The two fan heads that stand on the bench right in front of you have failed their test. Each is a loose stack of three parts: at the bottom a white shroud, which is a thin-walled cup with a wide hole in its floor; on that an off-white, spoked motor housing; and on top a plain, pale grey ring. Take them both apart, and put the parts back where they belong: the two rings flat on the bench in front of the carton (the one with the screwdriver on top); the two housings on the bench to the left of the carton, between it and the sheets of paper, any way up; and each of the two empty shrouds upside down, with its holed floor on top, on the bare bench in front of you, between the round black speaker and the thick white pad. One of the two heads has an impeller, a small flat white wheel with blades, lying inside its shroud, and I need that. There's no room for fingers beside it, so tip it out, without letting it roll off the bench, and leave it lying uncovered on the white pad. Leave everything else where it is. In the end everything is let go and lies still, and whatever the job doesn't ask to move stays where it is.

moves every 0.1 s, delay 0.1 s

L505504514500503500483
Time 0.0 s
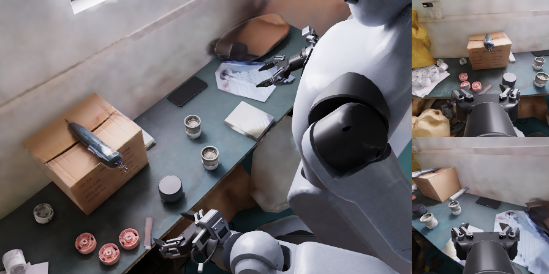C548 R544708510420558515519501598090e675664444 L475704365439556555567500574090e608658298

L510507528499507499484
L513508536499509499488e482497483
L512507537499509500500e479496481
L514509537500510499500
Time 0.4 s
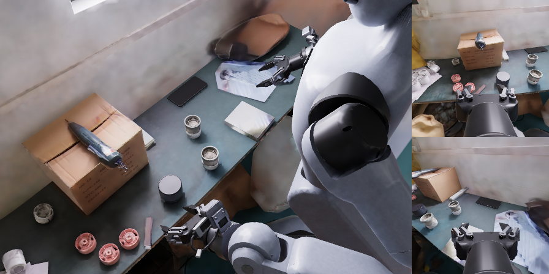C548 R544708510420558515519501598090e675664444 L479707374444558559573500569074e604658294

L514508537500510499500
L513508535499509499500
L513509536499508499500
L513507536500509499500e467505486
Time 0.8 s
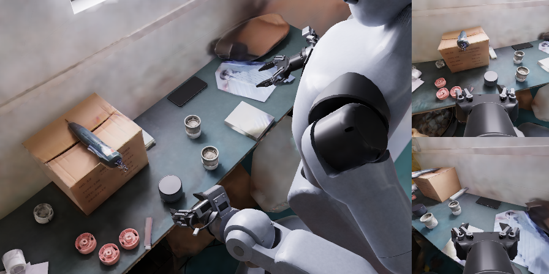C548 R544708510420558515519501598090e675664444 L484710386452559564580500560074e596659290

L513507537500509499500e463504485
L513510535499509499500
L514510535499509499500
L512509534499509500500
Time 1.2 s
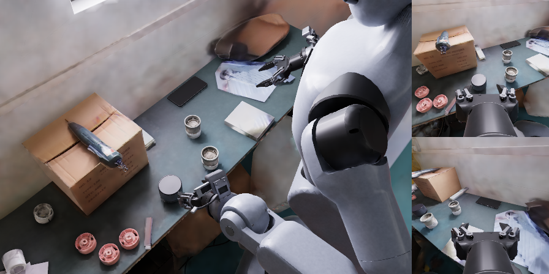C548 R544708510420558515519501598090e675664444 L489714402461561569587500549074e582663286

L512509535499509500500e460513498
L512509535499509499500e457513500
L514510534499509499500
L513510535499509499500
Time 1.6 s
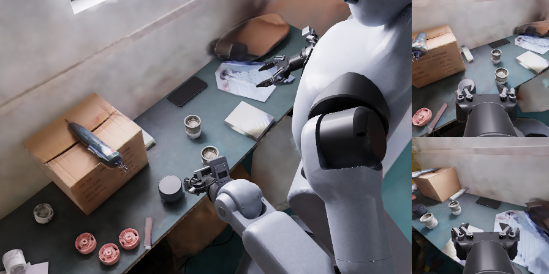C548 R544708510420558515519501598090e675664444 L494718416470562573593500538074e567669287

L512510534499509499500e463518512
L510508533499508499500e464516513
L510508528499507499500
L508506524500506500500
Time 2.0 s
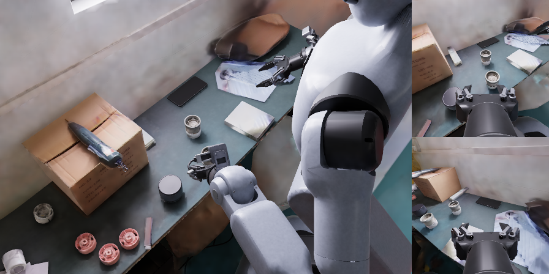C548 R544708510420558515519501598090e675664444 L499721429480563575596499527074e554676291

L507506518499505500500
L505506514499504500500e465495502
L503504508
L502503506499502500500
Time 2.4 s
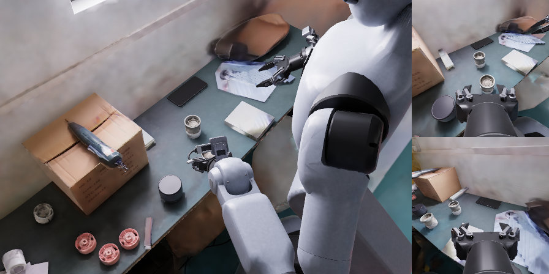C548 R544708510420558515519501598090e675664444 L502723436485564576598498521074e543677294

L502503507
L502503507499502500500
L503503505
L501503504500502500500
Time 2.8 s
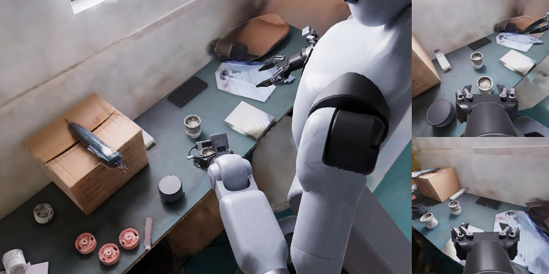C548 R544708510420558515519501598090e675664444 L503724439487564576598498519074e538677295

L502503505
L501503505e483495502
L501501504499501500500e480493501
hold
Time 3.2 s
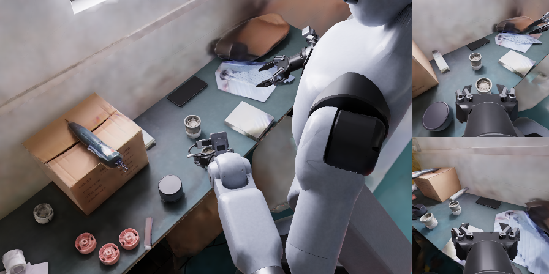C548 R544708510420558515519501598090e675664444 L504724441488564576598498517074e534676296

hold
hold
L499502499
hold
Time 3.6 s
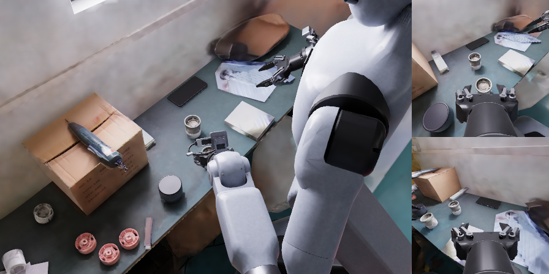C548 R544708510420558515519501598090e675664444 L504724441488565576599498517074e531675296

hold
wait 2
L499510509
L498518516
L499517516
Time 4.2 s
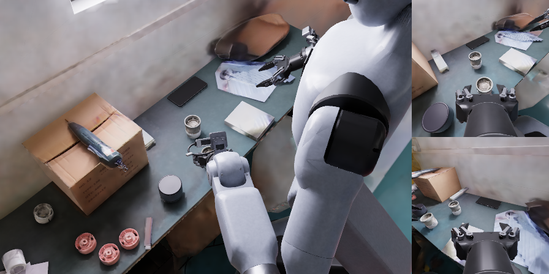C548 R544708510420558515519501598090e675664444 L503727443488565575599499517074e531676297

L499513512e487502509
L499511511e485499507
L500508505500501500471
L500503502500500500471
